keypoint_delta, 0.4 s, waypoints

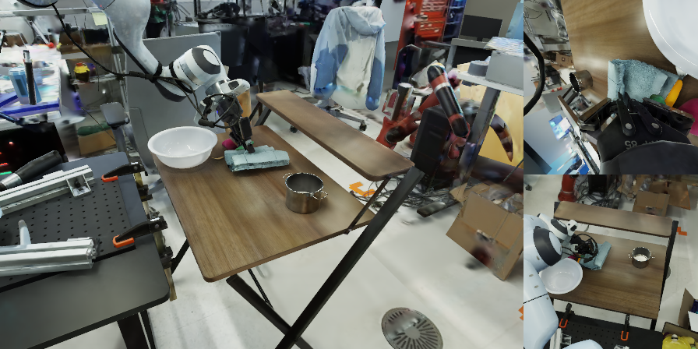R -36 466 882, 45 71 -55, -33 70 63, 9. Camera 520, 0 53 85, 100 0 0

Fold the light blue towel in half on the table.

R505482507501502503509490493
